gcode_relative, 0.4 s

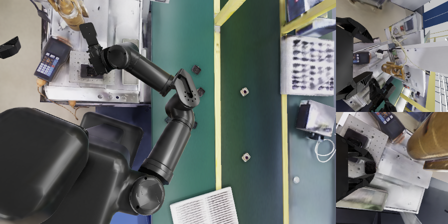R 395 98 20, 29 24 -93, 64 -77 0, 46. L 311 332 239, 82 -14 -56, -16 -99 1, 94. Camera 193 -141 850, 7 -17 -98, 33 -93 18

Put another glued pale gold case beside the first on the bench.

T1 G91 G1 X1.0 Y0.3 Z0.4 A-0.1 B0.0 C0.0 S0.0
